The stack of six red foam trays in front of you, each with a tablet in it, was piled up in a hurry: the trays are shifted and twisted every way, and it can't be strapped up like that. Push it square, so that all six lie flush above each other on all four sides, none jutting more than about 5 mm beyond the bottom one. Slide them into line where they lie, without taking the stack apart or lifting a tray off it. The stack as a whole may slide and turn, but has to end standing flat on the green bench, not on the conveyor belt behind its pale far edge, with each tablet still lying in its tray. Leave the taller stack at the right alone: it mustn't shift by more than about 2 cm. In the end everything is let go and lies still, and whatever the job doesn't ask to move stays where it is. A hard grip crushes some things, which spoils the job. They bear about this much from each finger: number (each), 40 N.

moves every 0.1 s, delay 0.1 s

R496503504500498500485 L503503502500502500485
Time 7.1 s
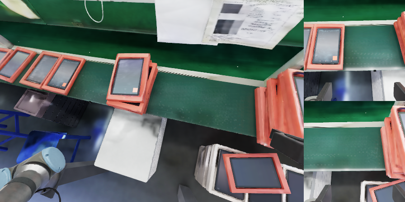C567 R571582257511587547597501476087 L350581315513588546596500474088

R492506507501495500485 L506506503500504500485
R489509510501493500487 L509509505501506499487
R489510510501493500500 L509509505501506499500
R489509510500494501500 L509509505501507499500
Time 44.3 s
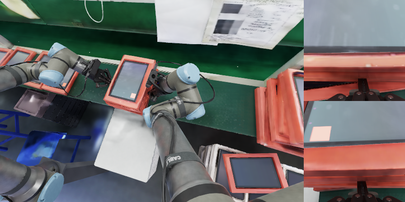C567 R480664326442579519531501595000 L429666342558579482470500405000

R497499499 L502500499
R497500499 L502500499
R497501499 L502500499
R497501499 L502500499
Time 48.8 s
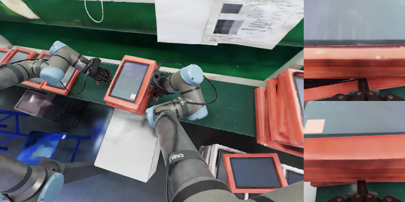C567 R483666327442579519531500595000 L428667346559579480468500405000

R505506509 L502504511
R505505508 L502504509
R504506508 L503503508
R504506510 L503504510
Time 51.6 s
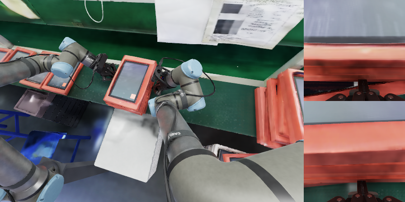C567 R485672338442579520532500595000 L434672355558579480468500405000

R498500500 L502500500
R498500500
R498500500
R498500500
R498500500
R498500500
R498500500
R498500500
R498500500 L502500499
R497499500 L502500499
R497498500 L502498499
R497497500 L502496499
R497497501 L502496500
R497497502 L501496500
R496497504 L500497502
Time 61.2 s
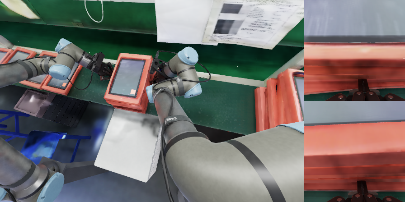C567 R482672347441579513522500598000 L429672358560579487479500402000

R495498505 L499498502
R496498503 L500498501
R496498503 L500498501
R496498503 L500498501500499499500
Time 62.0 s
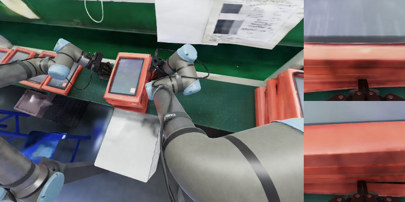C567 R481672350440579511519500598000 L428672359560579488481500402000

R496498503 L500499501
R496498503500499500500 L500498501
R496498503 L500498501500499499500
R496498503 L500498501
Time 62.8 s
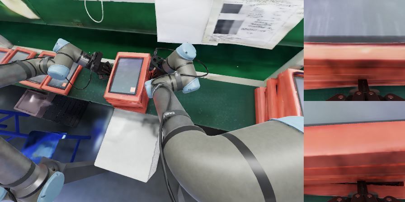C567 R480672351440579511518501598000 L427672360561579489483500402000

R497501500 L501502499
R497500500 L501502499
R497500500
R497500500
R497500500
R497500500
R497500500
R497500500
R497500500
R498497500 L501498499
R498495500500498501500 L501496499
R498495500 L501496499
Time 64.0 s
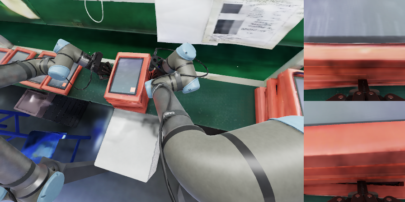C567 R480672351440579510518501598000 L427672360561579489483500402000

R498496500 L501497499
R497497502 L501498500500499500500
R497497503 L501498501
R497497504 L500498501
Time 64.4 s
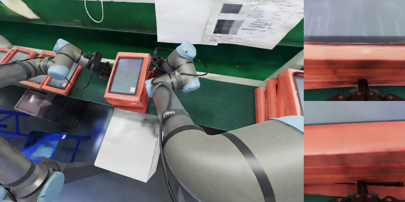C567 R480672352440579509517501599000 L427672360561579489484499401000

R497497503 L501498501
R497497503501499500500 L501498501501499500500
R497497503 L501498501
R497497503 L500498501
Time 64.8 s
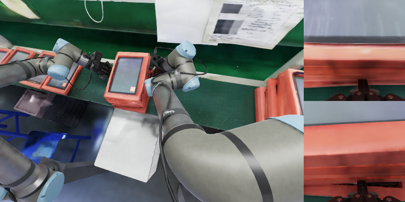C567 R480672352440580509516501599000 L427672361560579491485500401000

R497497503501499501500 L500498501
R497497503 L500498501
R497497503 L500498501500499499500
R497497502 L501498501
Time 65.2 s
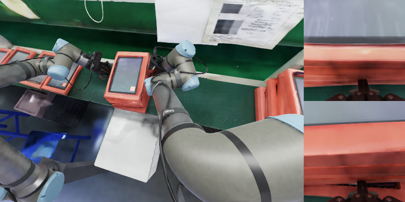C567 R480672353440579509516500599000 L427672361560579491485500401000

R497497501 L501498500
R498498501 L501499500
R498499501 L501500499
R498500501 L501501499
R498501500 L501502499
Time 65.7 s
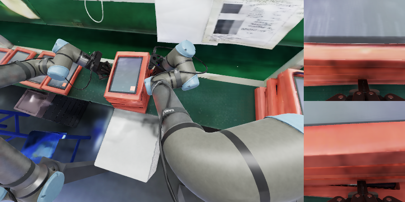C567 R479672354440579509516500599000 L426672361561579491486500401000

L501502499
L501502499
L501502499
L501501499
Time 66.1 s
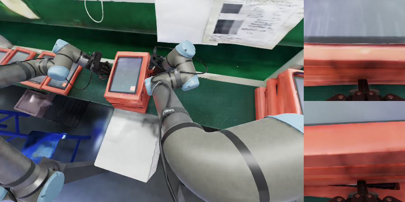C567 R479672354440579509516500599000 L426672361561579491486500401000

L501501499
L501501499
L501501499
L501501499
L501501499
R499500500 L500501499
R500500500 L499500500
R504500500 L496501500
R507500499 L493501500
R507502494 L492503496
R505504489 L493506491
R502503488 L494507488
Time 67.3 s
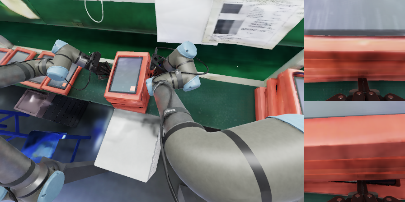C567 R481673352439579509515500599000 L424673360561579491485500401000

R500502489500499500500 L495506489
R499501492 L496504492
R499501492 L497504492
R499501492 L497504492
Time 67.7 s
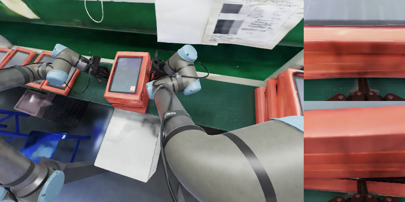C567 R481674349439579509514500599000 L423675357561579491485500401000

R499501491 L498504491
R499500495 L498502495
R499500496 L499502496
R498501496 L499503495
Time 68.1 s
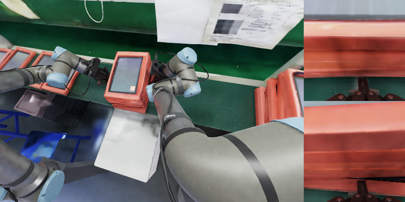C567 R481675347439579509514500599000 L423676355561579491485500401000

R498501494 L499504494
R498501494 L499503494
R499500496 L500502496
R499500496 L500502496
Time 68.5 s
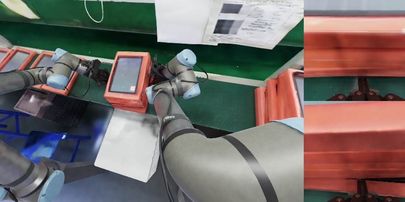C567 R480676345439579508514500599000 L423678353561579491485500401000

R499499497 L500502496
R499500496 L500502495
R499500497 L500502496
R499499497 L500502496
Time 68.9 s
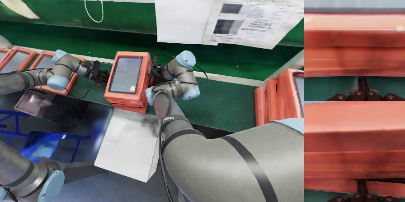C567 R479677344439579508514500599000 L423678351561579491486500401000

R499499498 L500502497
R499499498 L500501497
R499499497 L500501497
R499499497 L500501497
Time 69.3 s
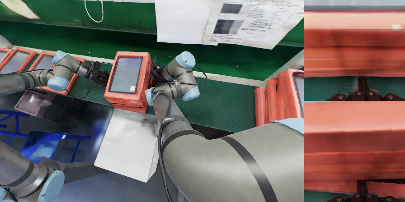C567 R479677343439579508514500599000 L423679351561579491486500401000

R499499499 L501501498
R498499500 L502500499
R498499500 L503500499
R497499500 L503500499
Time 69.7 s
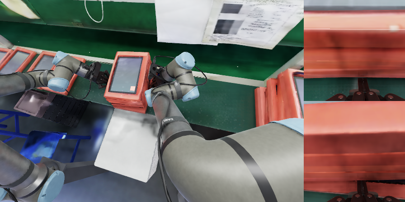C567 R478677343439579508514500599000 L424679350561579491486500401000

R498500501 L502501499
R497500501 L502501499
R498499501 L502501499
R498499500 L502501499
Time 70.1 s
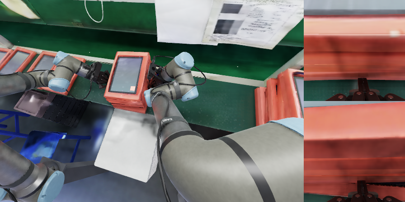C567 R477677343439579509515500599000 L424679350561579491486500401000

R498499500 L502501499
R498499500 L502500499
R498499500
R498499500
R498499500
R498499500
R498499500
R498499500
R498496500499499500500 L502498499499500500500
R498493500 L502496499
R498494500 L502496499
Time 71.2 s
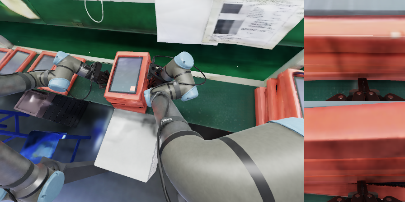C567 R477677343440580507514502599000 L424679350561579491486499401000

R498494500500500501500 L502496499
R499495498 L504497498499501500500
R500495496500502501500 L505497497
R501495493 L506497496500502499500
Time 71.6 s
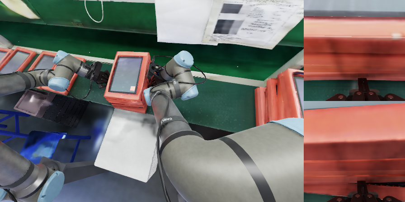C567 R478677342440580507515502599000 L425679350560579490486498401000

R502495492501502501500 L507498496500503499500
R501496492501501501500 L507498495500503499500
R501497493500502501500 L507498495
R501496494 L506498495500502499500
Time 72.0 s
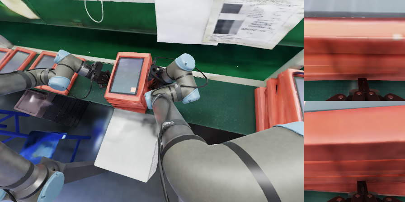C567 R479676340440579509517502598000 L426678349560579488483498401000

R501496493500502500500 L506498495
R501496494 L506498495
R501497495 L505498496500502499500
R500497495500501501500 L505498496
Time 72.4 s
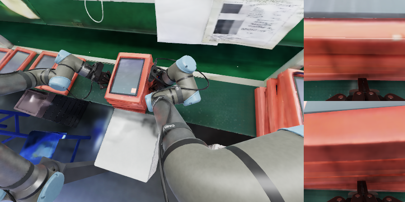C567 R480676338440580510519502598000 L427678348560579487482498402000

R500497495 L505498496
R500497495 L505499496
R500497496 L505499496500501500500
R500497496 L505498496
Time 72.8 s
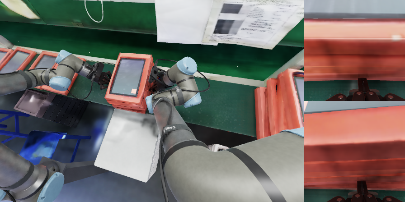C567 R480676336440579511520502598000 L427678347560579487481498402000

R500497497501501500500 L505498496
R500497497 L505498496500502499500
R500497497 L505498497
R499497497 L504498497
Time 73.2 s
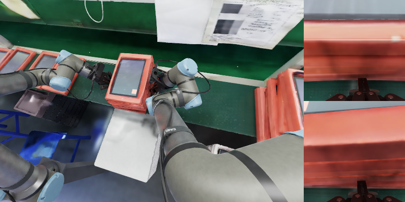C567 R481676336441580512522502598000 L428678346560579486479499402000

R499497498 L504499498
R499497499 L504498498
R498497499 L503498498
R498498499 L503499498
R499499499 L503500498
R499500499 L503500498
R499501499 L503501498
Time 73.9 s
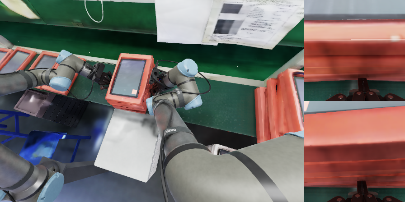C567 R481676335441580512522501598000 L428678346560579486479499402000

R499501499501500501500 L503501498501500499500
R499502498 L503502498
R499501498 L503501498
R500500500 L500500500
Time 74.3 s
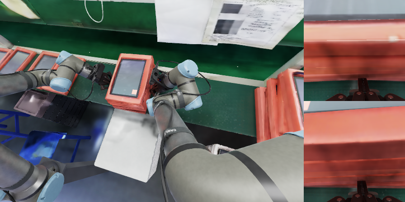C567 R481676335440579513522500598000 L428679346560579487479500402000

hold
R501500500 L496498499
R502499500 L495498498
R502499499 L495499498
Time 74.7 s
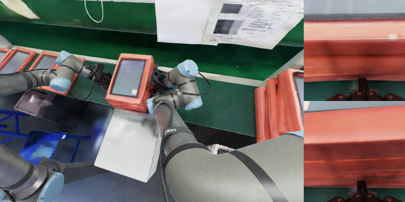C567 R481676335440579513521501598000 L427678346560579487479500402000

R502499499 L498500499
R502499500
R502498500
R502499500 L499500499500499501500
R501501501501499500500 L500501499
R501502501
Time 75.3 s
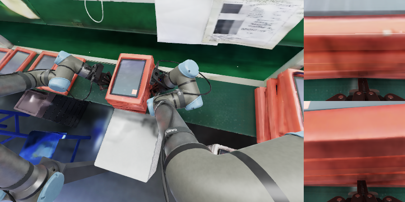C567 R481676335440579513521500598000 L427678346560579487480500402000

R500503501 L502501499500499500500
R500503501500499500500 L502502498
R500504502 L502502498500498500500
R500504502500498500500 L501502499
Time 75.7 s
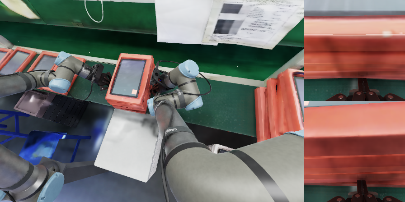C567 R481677335440579512520500598000 L427679346560579488481500402000

R501503502
R500502501 L501501499
L502502499
R498501500 L503502499
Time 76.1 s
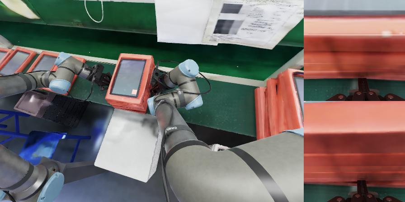C567 R481677336440579512519500598000 L428679345560579489481500402000

R497501500 L502501499
R497501501 L502500499
R498501501
hold
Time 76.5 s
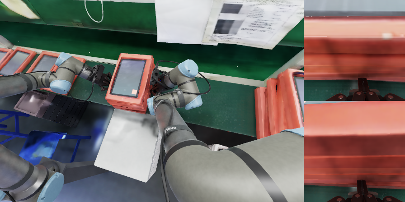C567 R481677336440579512519500598000 L428679345560579489481500402000

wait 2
R498499500
R497498500 L502500499
R497496500 L502498499
R497493500 L502496499
R497493500 L502496499
R497494500 L503497499
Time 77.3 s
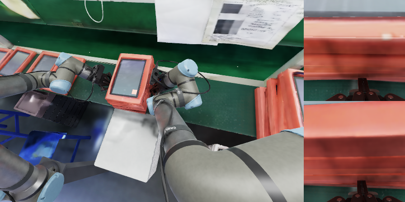C567 R481677336440579511519500598000 L428679345560579488481500402000

R497495499 L503498500
R498495498501501501500 L503498499
R498495497 L504498499
R498496496 L504498499500501500500
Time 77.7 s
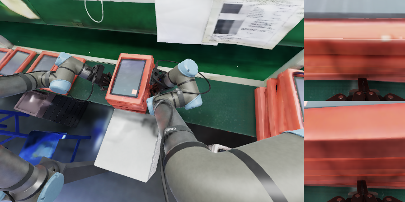C567 R481676335440579513520500598000 L428679345560579488482500402000

R498497496500501500500 L504498499
R498498496 L504498498500502500500
R498498497 L504498499
R498498497 L504498499
